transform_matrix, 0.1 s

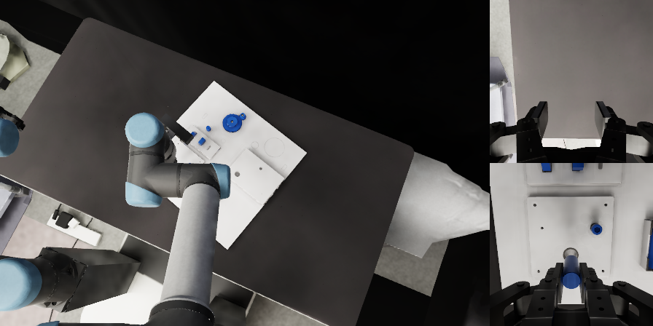R 429 64 95, 0 0 -100, -30 -95 0, 15. L 350 480 185, 0 0 -100, 0 -100 0, 44. Camera 269 -231 1130, 22 9 -97, 39 -92 0
right matrix: 0.955 -0.297 0.003 0.429 -0.297 -0.955 -0.001 0.064 0.003 0.000 -1.000 0.095; gripper: 0.015
left matrix: 1.000 0.003 -0.002 0.350 0.003 -1.000 0.002 0.480 -0.002 -0.002 -1.000 0.185; gripper: 0.044

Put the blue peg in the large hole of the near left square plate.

right matrix: 0.955 -0.297 -0.002 0.428 -0.297 -0.955 -0.001 0.066 -0.001 0.002 -1.000 0.093; gripper: 0.000
